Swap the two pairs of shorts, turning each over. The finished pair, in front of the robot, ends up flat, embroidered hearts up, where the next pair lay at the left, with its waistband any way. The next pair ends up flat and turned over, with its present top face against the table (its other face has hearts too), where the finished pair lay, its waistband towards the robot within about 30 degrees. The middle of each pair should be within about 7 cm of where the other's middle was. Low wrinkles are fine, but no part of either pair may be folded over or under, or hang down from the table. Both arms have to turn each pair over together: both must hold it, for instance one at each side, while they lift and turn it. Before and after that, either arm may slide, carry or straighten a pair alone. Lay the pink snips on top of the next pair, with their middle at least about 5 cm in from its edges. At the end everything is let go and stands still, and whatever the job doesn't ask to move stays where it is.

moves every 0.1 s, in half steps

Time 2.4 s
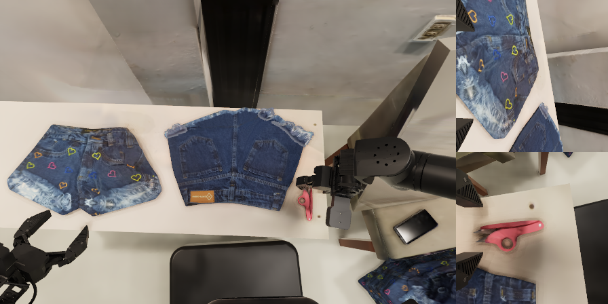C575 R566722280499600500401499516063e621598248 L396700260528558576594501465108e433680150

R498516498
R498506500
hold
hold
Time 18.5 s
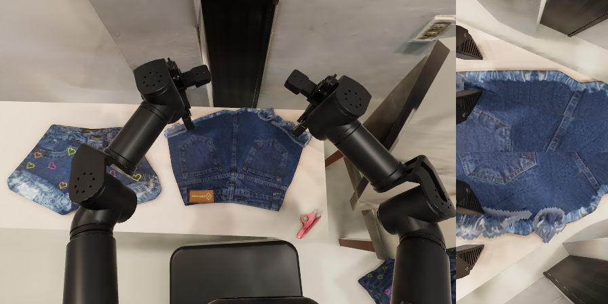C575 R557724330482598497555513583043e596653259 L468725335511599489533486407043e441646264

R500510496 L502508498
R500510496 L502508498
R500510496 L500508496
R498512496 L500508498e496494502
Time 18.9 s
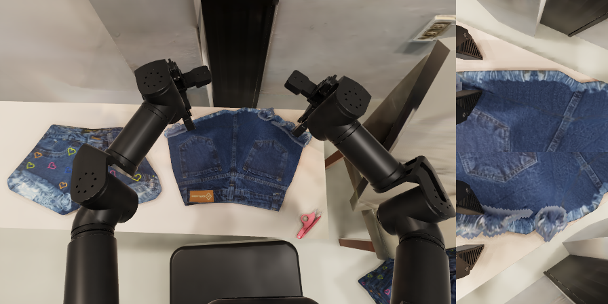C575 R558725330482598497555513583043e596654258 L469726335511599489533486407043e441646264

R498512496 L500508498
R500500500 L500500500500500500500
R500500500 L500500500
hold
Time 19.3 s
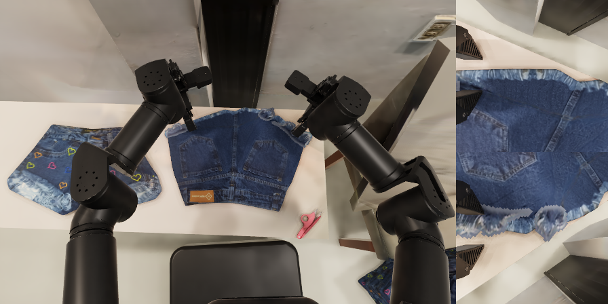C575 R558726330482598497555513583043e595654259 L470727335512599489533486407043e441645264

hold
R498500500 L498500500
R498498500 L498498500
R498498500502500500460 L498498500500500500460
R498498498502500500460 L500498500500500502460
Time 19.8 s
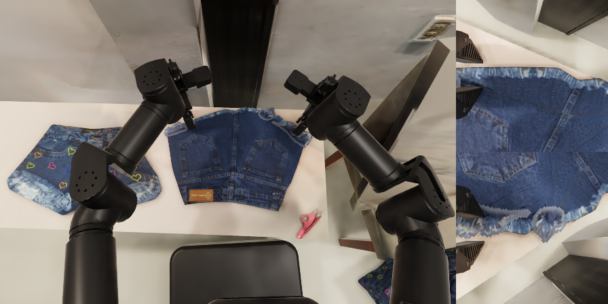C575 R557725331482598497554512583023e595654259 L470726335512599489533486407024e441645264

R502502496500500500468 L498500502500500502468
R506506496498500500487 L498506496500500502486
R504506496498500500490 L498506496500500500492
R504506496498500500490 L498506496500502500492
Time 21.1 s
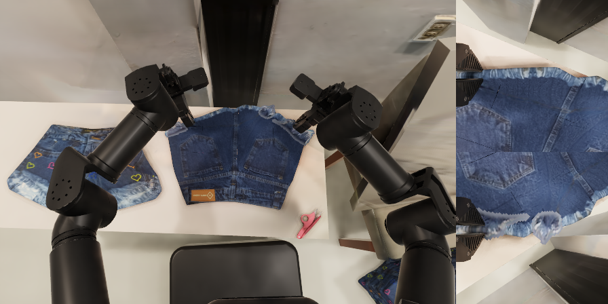C575 R557720331475596511551504586011e603658251 L469721335518598501531495405009e427647260

R510426505549488520490 L504414500543506483492
R512410505553486518490 L508398503550508482492
R511392511551486514490 L507382509549508486492
R511386515547486510490 L505374510547508492492
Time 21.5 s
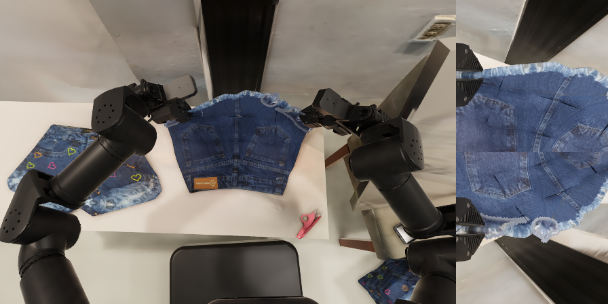C575 R558700334461583541543477587010e615664234 L470702336528591531527524407009e409650249

R512382527546490506491e522510456 L504368522544508495492
R514382531540492503491e510506473 L500370530540504497492e475498480
R511382541536496501491 L497372542538500499492e492494495
R510380549532500499491 L498374546534498499492
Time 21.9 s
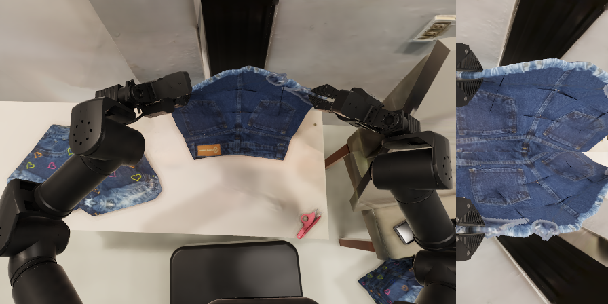C575 R559678340457568559538455581010e618664230 L471678342531579553525547415009e404649246

R508376557530502498491 L496372554532498501492
R509370563532504499491 L497368560532496501492
R507388561528504498491 L497384558528496500492
R504404554522504500491 L496400554524496500492
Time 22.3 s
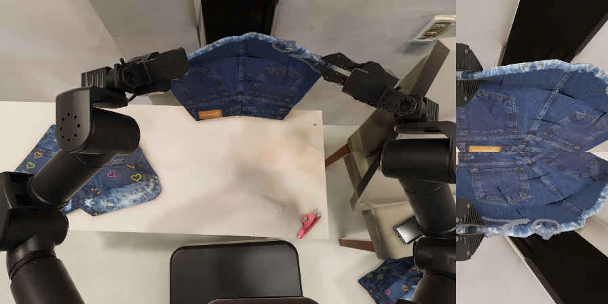C575 R560656351458557571539440570009e617661236 L472657352530568567526562426009e406644249

R503430540516502499491 L495426542518496499492
R504448530512502499491 L494444530512496499492
R503472516 L495468516506498498492
R503484508 L495478508
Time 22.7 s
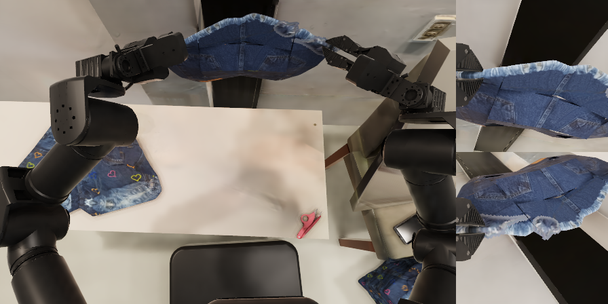C575 R560649355459553575539436566009e616659240 L471650357530564571527566430009e407641251

R502492504 L496484504
R502492504 L496486504
R502492504 L496486504
R504492504 L496486504
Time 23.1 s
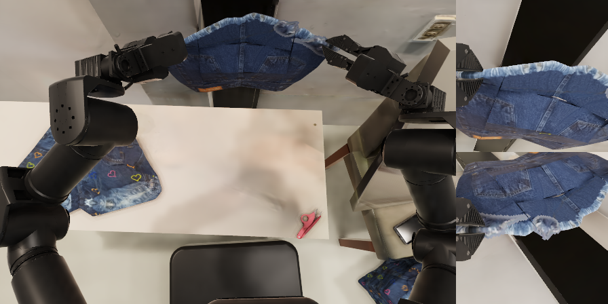C575 R560648356459552575539436566009e615659240 L471649357530564571527566430009e407641251

R504494502 L498488504
R502496502 L498490504
R502496502 L498492502
L498496502
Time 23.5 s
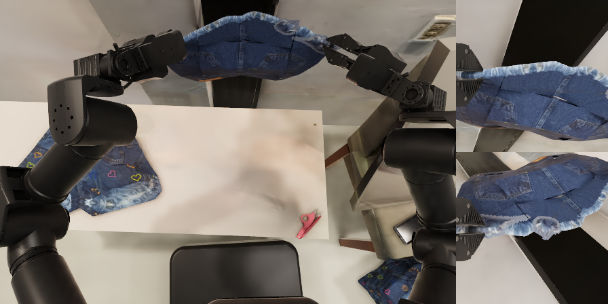C575 R560648356459552575539436566009e615659240 L471648357530563572527567430009e407641252

hold
hold
hold
hold
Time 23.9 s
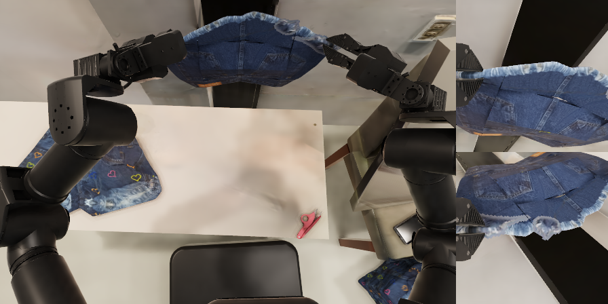C575 R560648356459552575539436566009e615659240 L471648357529563572527567431009e407641252

hold
hold
hold
hold
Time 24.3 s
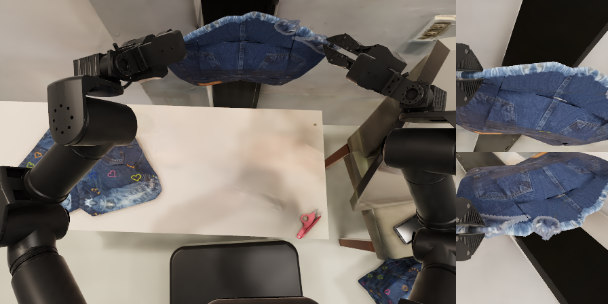C575 R560648356459552575539436566009e615659240 L471648357529563572527567431009e407641252

hold
hold
R500512498 L498512500502498500492
R500524498502502500491 L498524498
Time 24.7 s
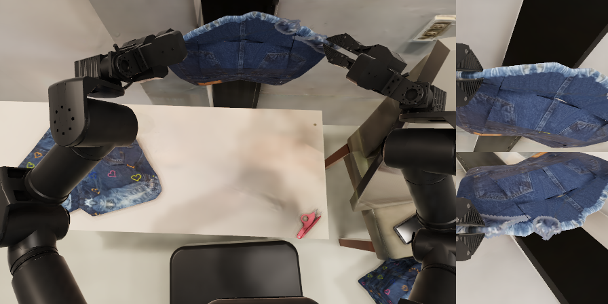C575 R560648356460551576540435565009e615660239 L471648358529562573528568432009e407643251

R500554496504504500491 L500554494504498500492
R498574494506504500491 L496572494506496500492
R499594484506504500491 L499594484506498500492
R500600476506504500491 L498598478510498501492
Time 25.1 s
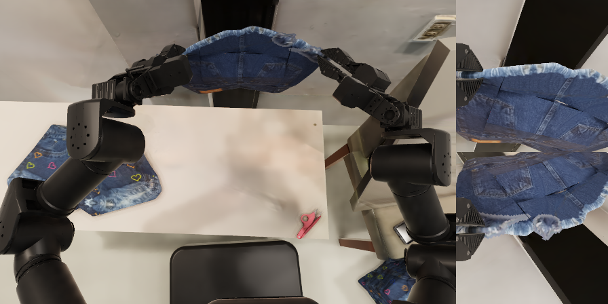C575 R560661355462546580542431559009e615667230 L471661357527556578529572437009e405651245

R500592454508502501491 L497590456510498501492
R499578438510500499491 L499576438508500501492
R500558418510498499491 L498556418510504501492
R500548402510496499491 L500546404510504501492e463540407
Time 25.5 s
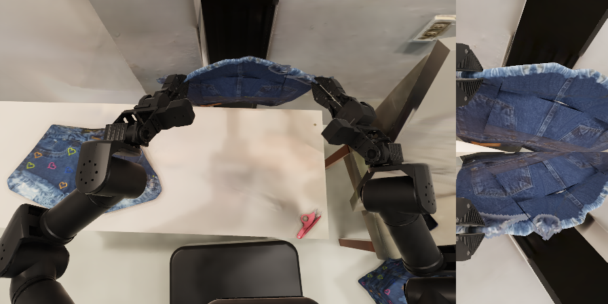C575 R559673343462538584541426552009e616673211 L470673344527549583529578445009e399660231

R502546396510494499491 L502542396510506501492e464532403
R504550396508492499491e506498370 L502548394506508500492
R504554396504490498491e502488376 L502552394504508500492
R504556398502492498491 L502554396502508502492
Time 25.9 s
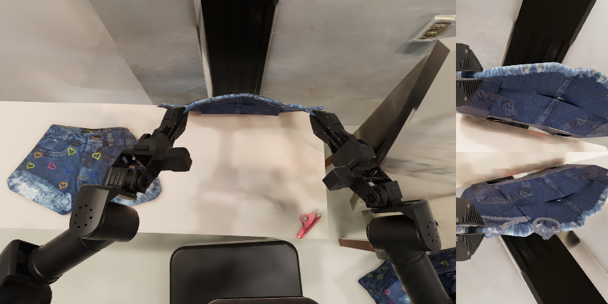C575 R559681323456532584537421549009e618672187 L470681324530542585526582450009e391662212

R506560402502492496491 L504562396500510502492
R504562402500490496491 L504564400498510502492
R504568404498490494491 L504572400496512504492
R503570406499488492491 L504574400496512506492
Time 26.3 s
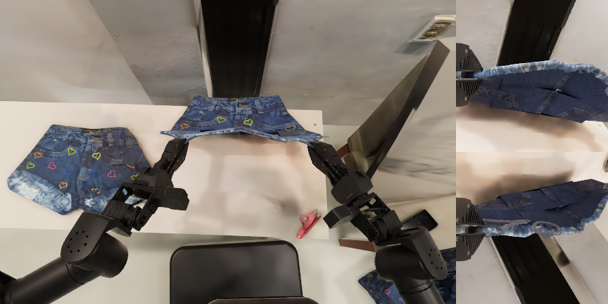C575 R558692304451531582529418549009e619664169 L470691306534541585521585451009e383653198

R503574408495484490491 L502578402493514509492e473444458
R505574410493484487491 L506578402491516509492e478444472
R503572416491480481491 L503578408489516513492
R502574418488478475491 L503580410484518519492
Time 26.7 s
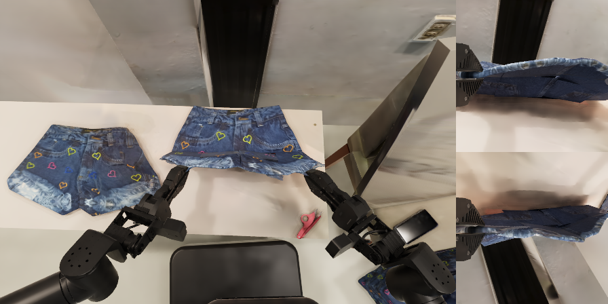C575 R558706287445540573512417555010e622655162 L469704290539547579507584447009e378642193

R502568428484476469491 L504578418480518523492
R501566432481476464491 L504576422478518526492
R500552448483480465491 L503564436478514524492
R499546456483482467491 L502554450478510522492
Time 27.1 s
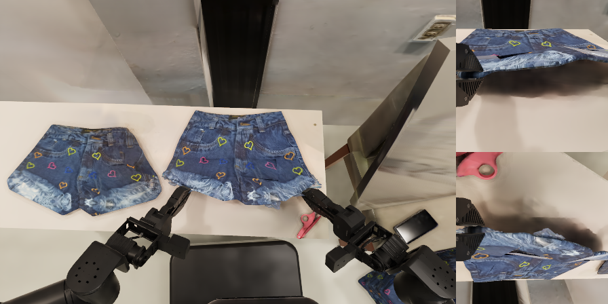C575 R559718275448562558481425564010e627649163 L470717277537563568484576437009e378642193

R498530470486488477491 L503538466485508517492
R496520478489492485491 L502528474487504511492
R495510486494496494491 L501520482492502505492
R495504492 L501512488
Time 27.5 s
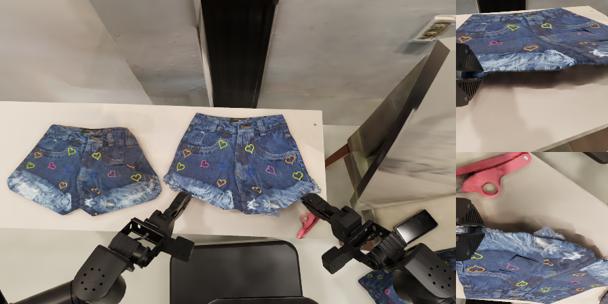C575 R560722272452570552470431566009e629647166 L470721274534569563477572434009e380646192

R495502492 L501508490
R495502492 L503508488
R495502492 L503508490
R495502492 L503508490
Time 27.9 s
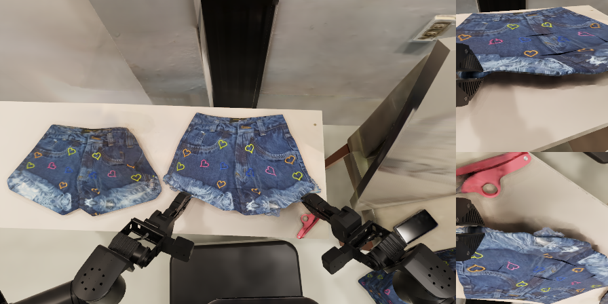C575 R560722272452570552471431566010e629647166 L469721274534570563477571434009e380646192

R494500494 L503506492
R494500496 L502504494
R496500496 L502502496
R496498498 L502502496
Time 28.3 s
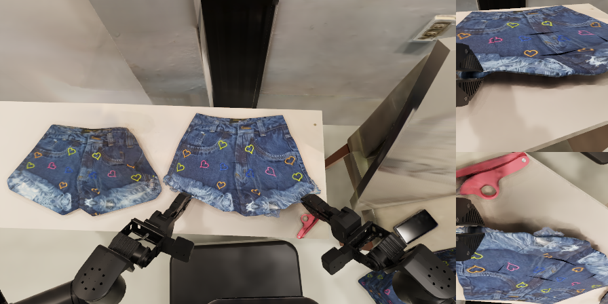C575 R559722272452571552471431567010e629647165 L469722273534570562477571433009e380646192

R496498498
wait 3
L500500498500500500507
hold
L498496496500500498514
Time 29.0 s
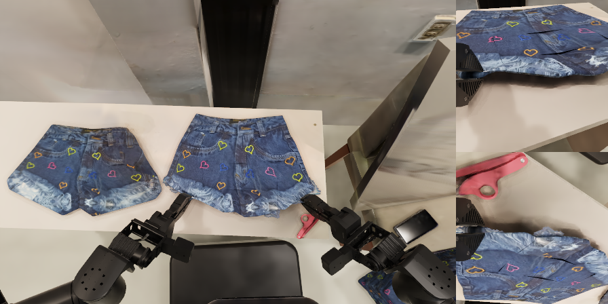C575 R559722271452571552471431567010e629647165 L469722273534570562477570433011e379645192

L496492494500500500510
L491474493502502500521
R504502502 L485462493502500500515
R504502502 L460454497506506502517
